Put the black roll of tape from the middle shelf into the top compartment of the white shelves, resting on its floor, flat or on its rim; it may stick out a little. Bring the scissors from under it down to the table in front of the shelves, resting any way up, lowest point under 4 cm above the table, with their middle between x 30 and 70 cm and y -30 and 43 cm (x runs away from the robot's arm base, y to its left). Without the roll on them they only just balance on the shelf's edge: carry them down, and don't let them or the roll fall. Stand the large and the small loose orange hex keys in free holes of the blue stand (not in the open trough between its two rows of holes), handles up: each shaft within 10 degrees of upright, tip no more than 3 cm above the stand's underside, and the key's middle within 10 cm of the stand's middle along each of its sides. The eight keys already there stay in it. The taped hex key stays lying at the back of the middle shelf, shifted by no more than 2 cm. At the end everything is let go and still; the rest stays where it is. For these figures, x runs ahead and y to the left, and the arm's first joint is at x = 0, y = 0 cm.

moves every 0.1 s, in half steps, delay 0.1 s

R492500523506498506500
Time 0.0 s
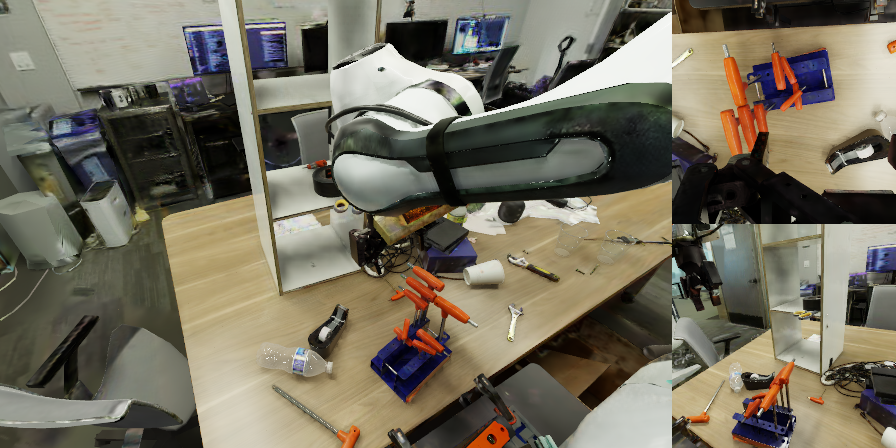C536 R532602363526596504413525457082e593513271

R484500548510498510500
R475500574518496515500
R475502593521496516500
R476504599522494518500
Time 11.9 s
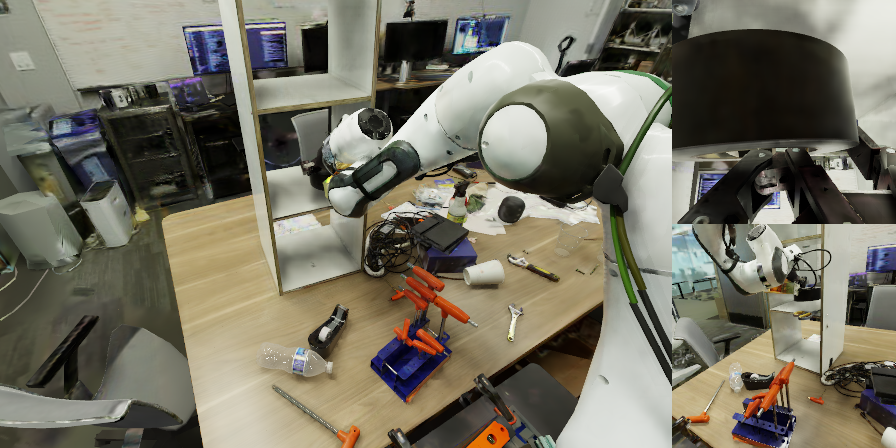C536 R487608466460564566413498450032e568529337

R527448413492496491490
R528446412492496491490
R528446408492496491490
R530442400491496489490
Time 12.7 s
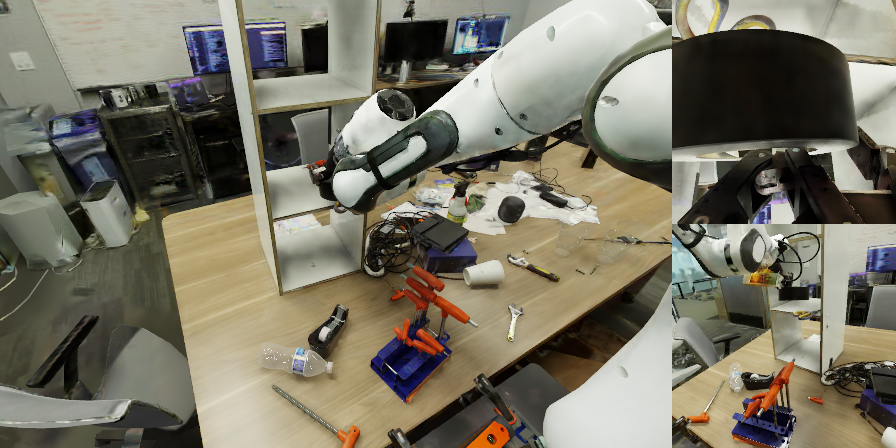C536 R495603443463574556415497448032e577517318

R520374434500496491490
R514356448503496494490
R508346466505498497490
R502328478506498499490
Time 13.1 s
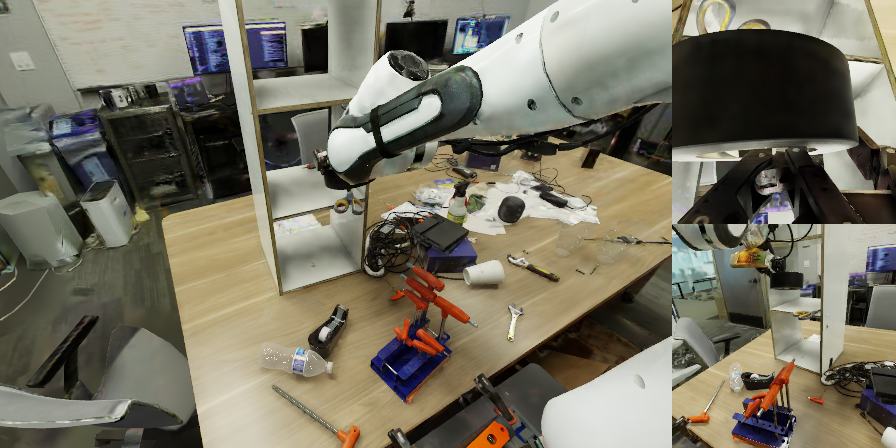C536 R499589434465577553415498447032e579512304

R497356490506498499490
R495344496506498499490
R495338499
R494318501
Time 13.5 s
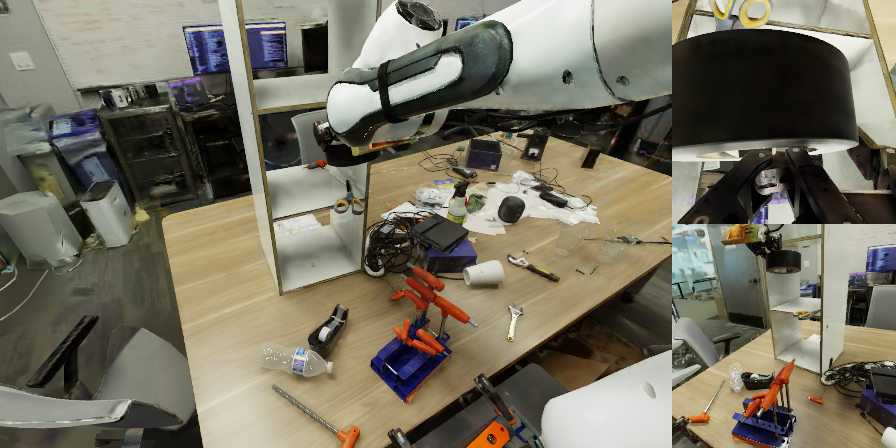C536 R500572432465576554415499447032e580511296

R492348502505498501490
R493342499505498501490
R485342513506498503490
R480330530509498504490
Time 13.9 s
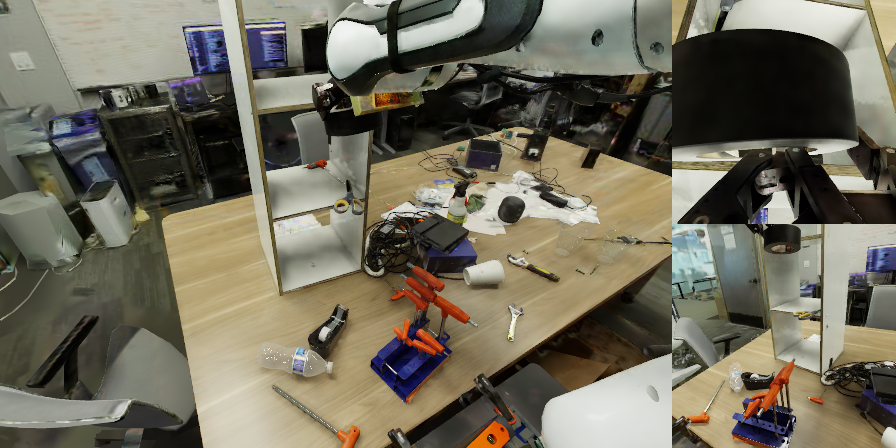C536 R499555432465576555415499447032e581511294

R482360529508500502490
R472398553508500502490
R465436575509502504490
R456454596510504506490
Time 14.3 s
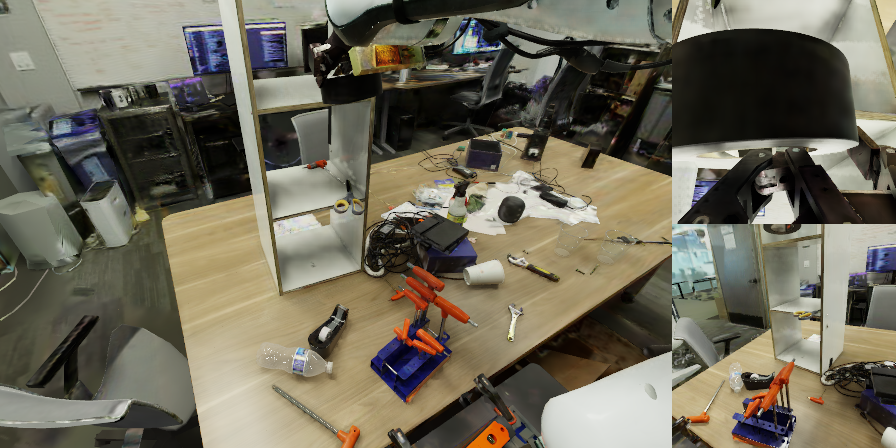C536 R498540436463574557416500446032e580511296

R458458579508504507490
R452456585509504508490
R448454587512504509490
R444452596515504510490
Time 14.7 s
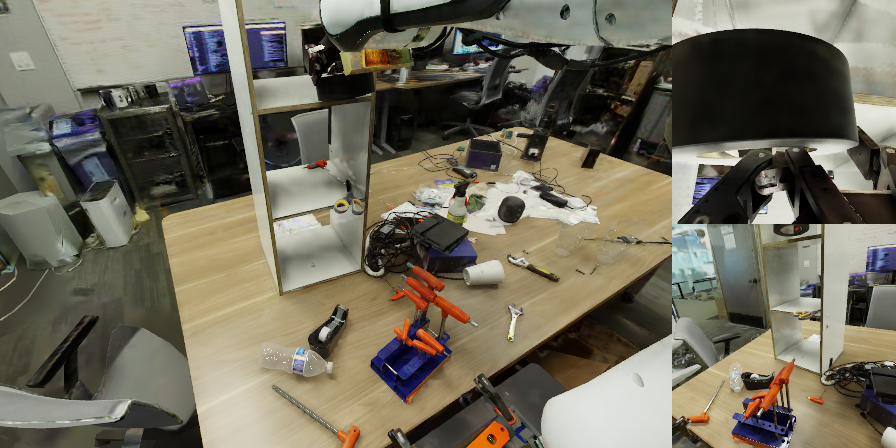C536 R494542446463573558416500446032e579513307

R451452576512504509490
R450454582513504511490
R448454587515504510490
R447452592516506512490
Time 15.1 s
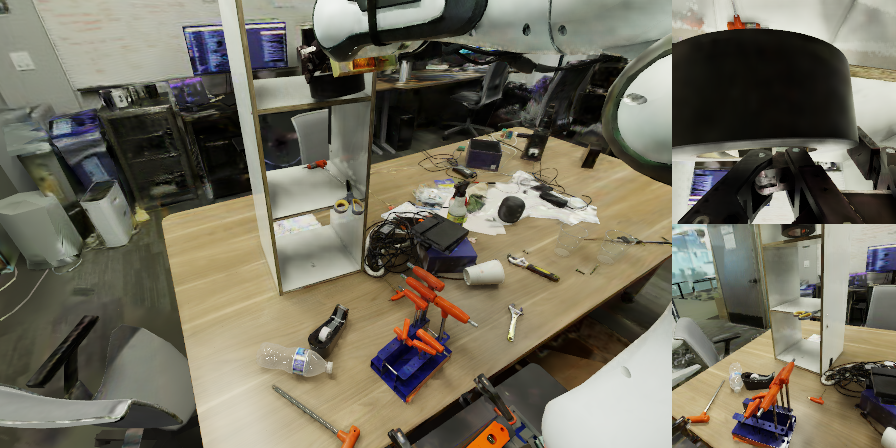C536 R490543457462570560415500447032e577516318

R454452577513504511490
R458458572512504509490
R466462565512506509490
R470462561511506507490
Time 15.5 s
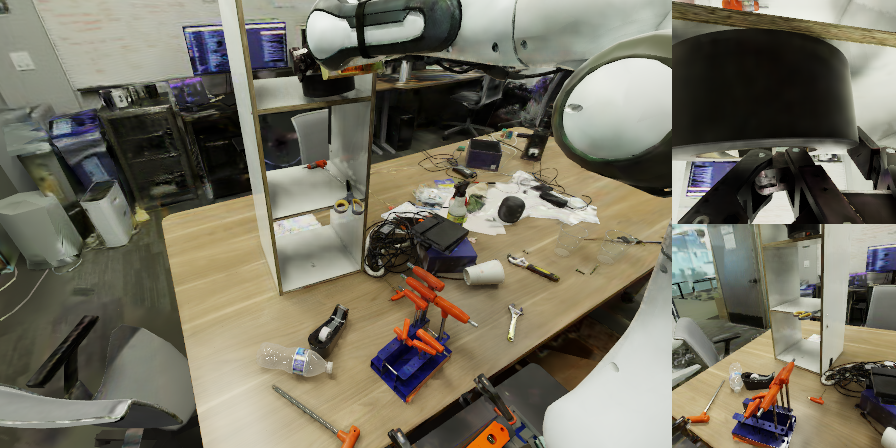C536 R484545467461567563415500447032e574522328

R473462550511506507490
R479468540510506506490
R483474531507506505490
R486478524506504503490
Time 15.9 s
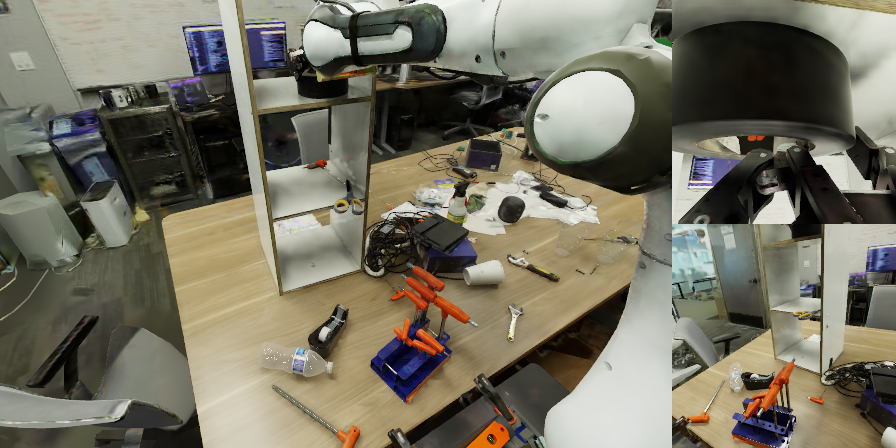C536 R482545472460565564415500447030e573525333

R490482522506504503490
R492484518506504503490
R493488516504504502490
R494494513504506502490
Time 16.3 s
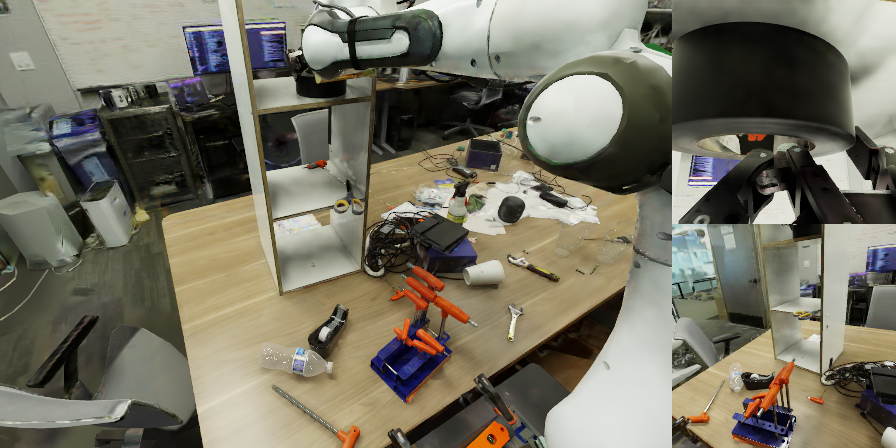C536 R481545473459564565415499447030e572526334

R494498513503506501490
R494498513503506501490
R494498513
R494498510
R494498510
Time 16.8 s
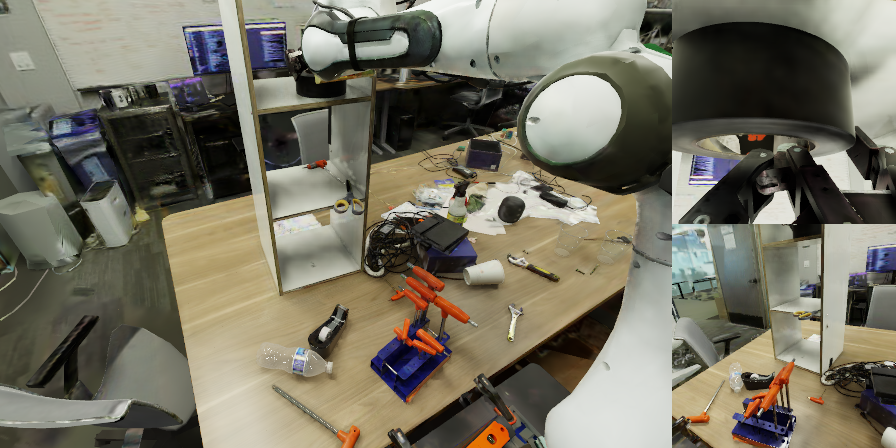C536 R481545474459564565415500447030e572526334

R494498510
R494498510
R494498510
R494498510
R494498510
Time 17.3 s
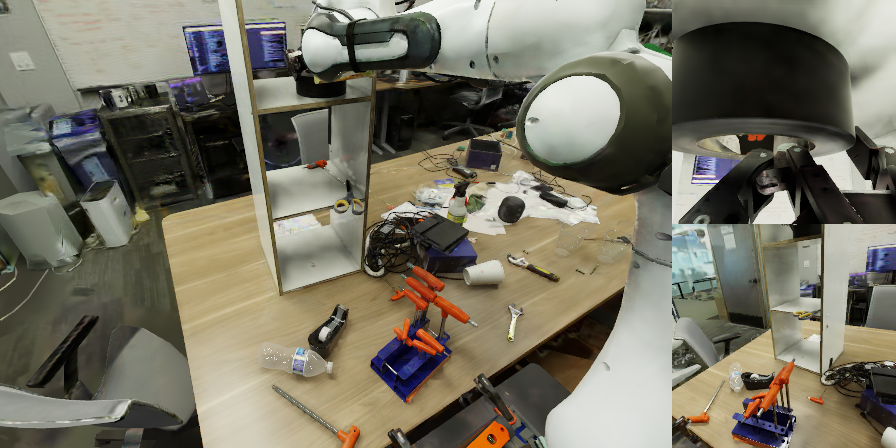C536 R481545474460564566414500448030e572526334

R494498510501502502528
R494498510501502502528
R495498507501502502528
R497492506503502501521
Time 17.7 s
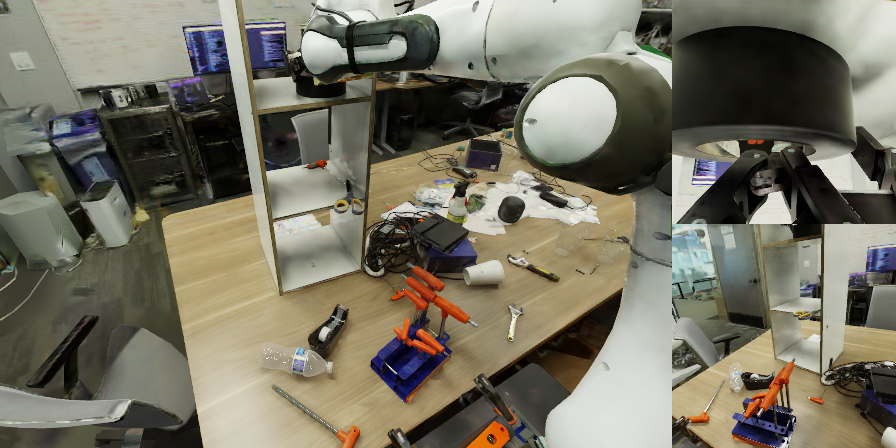C536 R481547474460564566414500448041e571526335

R498480504504502502513
R500478500
R501482497
R503492498
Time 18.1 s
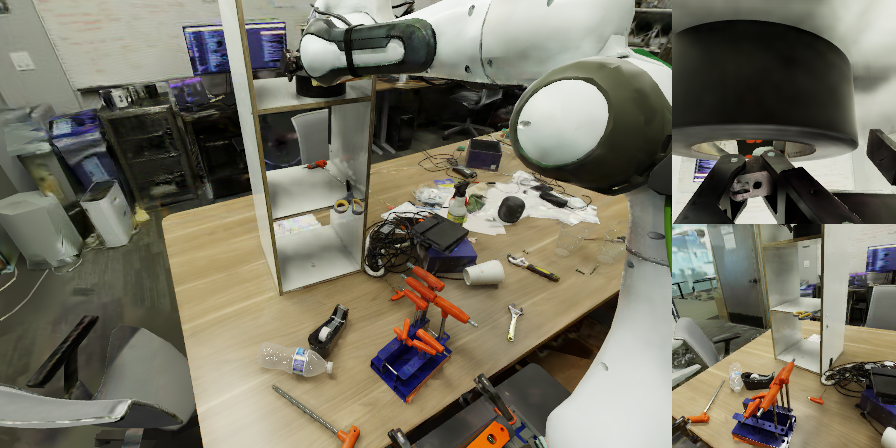C536 R480546475460563567414500449058e571527336

R502498496
R502502496
R502502496
R502502496
R502502496
R506484487
R510464481
R521452456495500496500
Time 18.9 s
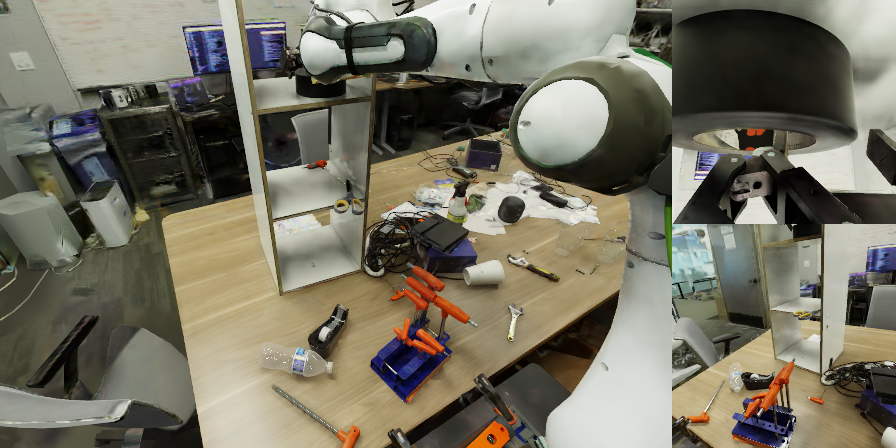C536 R480544475460562567414500449058e571526335

R530448432493500495500
R530460432490498494500
R538482416487498494500
R540502406483496491500
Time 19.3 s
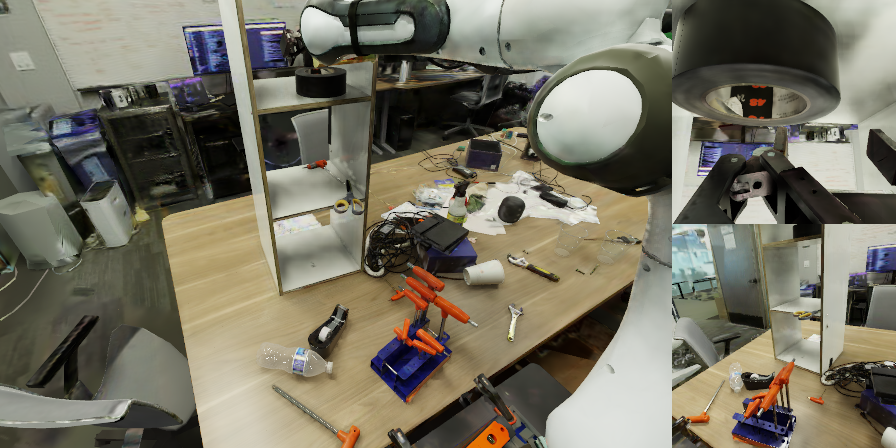C536 R482536470461563567413500450058e572523330

R545516394481494488500
R537518412485494490500
R538526409484494488500
R541538407484494488500
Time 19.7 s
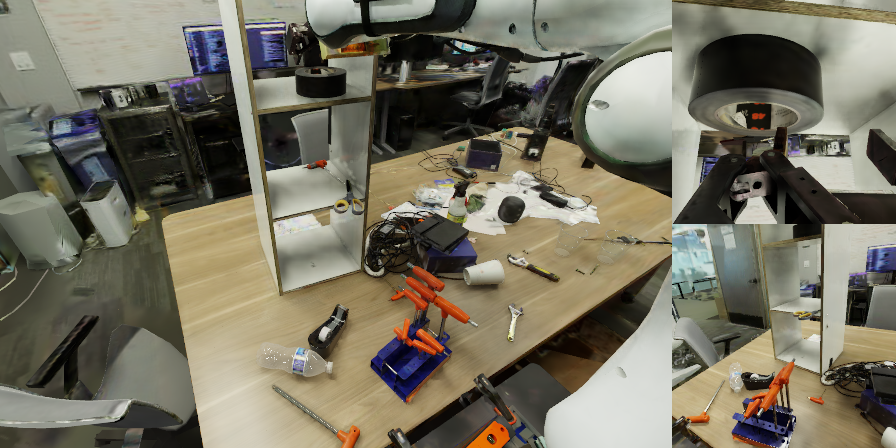C536 R487535459463568563413499451058e575518321

R545546401481494488500
R545566414481498488500
R544584431481500488500
R539598448484502488500
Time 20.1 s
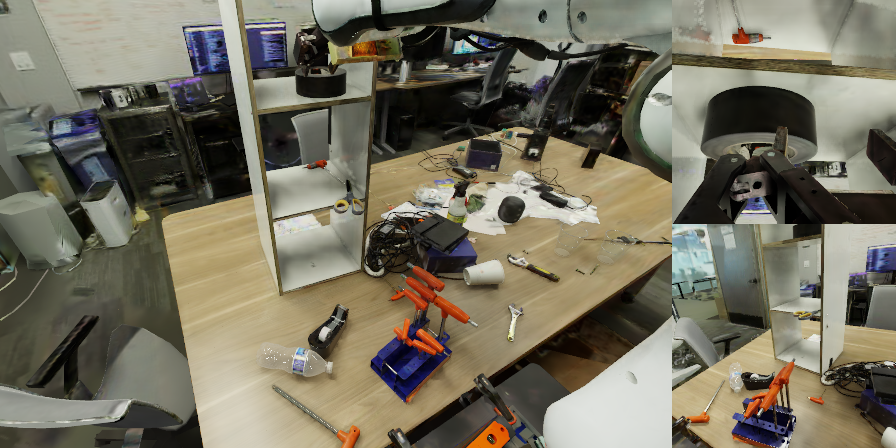C536 R493540450467574558413499451058e578514313

R531606469486504492494
R526606485488506495494
R520602498492508498494
R514570501495506499500
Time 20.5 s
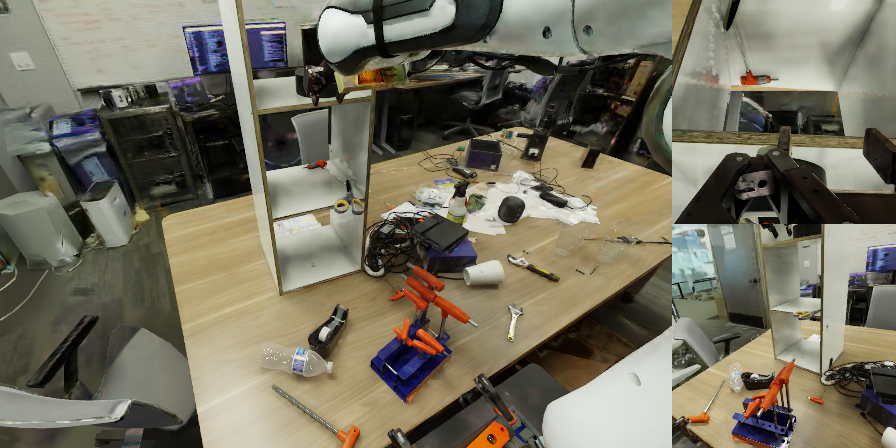C536 R498555446472580553411499454052e578513310

R510570506496506498500
R507572512496506498500
R507586517495506499500
R503568514
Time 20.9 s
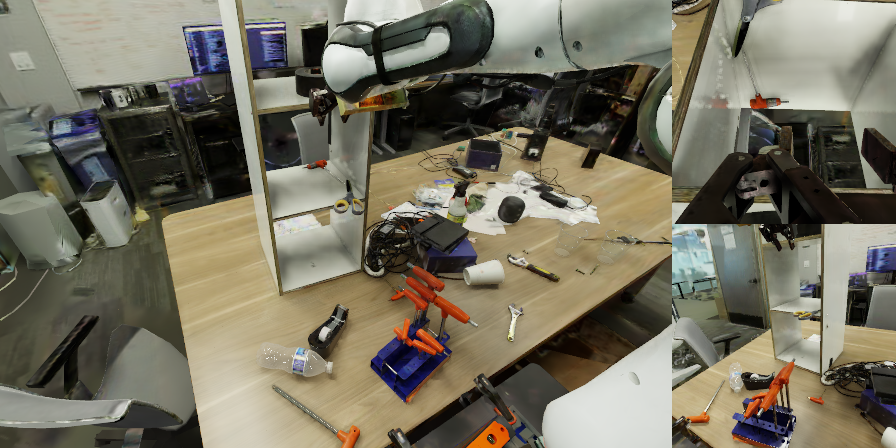C536 R501566447476582552409500458051e578514311

R504572519496504500500
R504576519497506499500
R505586520495508499500
R500568516
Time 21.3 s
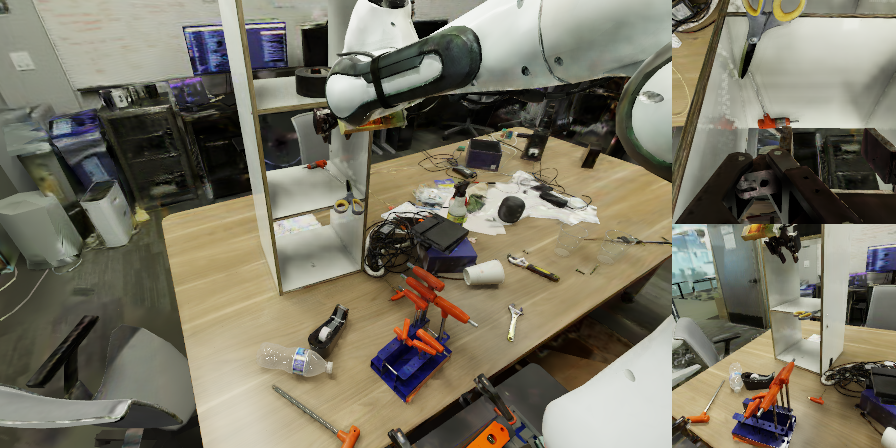C536 R503579449479584550407500463051e578515315

R500570516496504500493
R501574518496504500493
R502586520495506499495
R497568515
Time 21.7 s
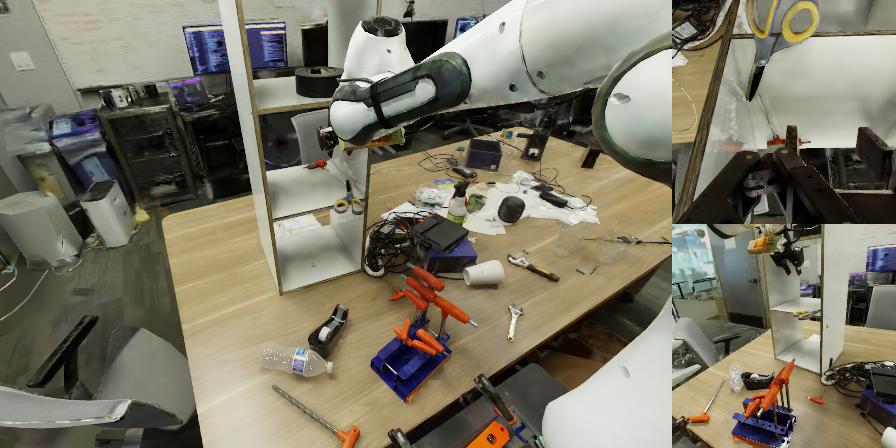C536 R505589451482586549406499466044e578517319

R495566515497504499500
R494560513497504499500
R495556512
R494552510498504501500
